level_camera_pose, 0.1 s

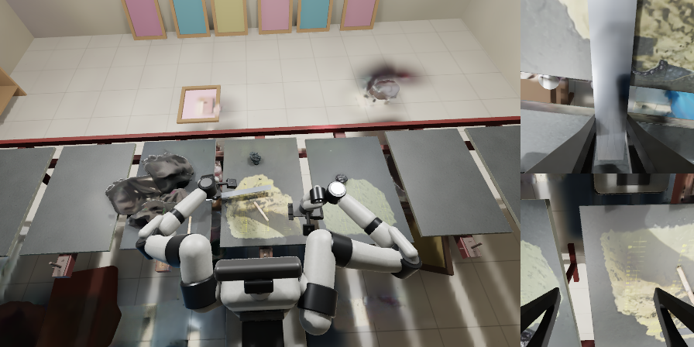R 152 1065 440, -2 100 -1, -100 -2 -1, 89. L -240 1157 590, 0 100 0, 18 0 -98, 25. Camera 1196, -2 85 52, 100 2 0
R538766360498600499400498499089 L440789398500600500518500402025

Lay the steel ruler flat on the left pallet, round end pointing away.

R538767360498600499400498499089 L439788394501600499532499405015
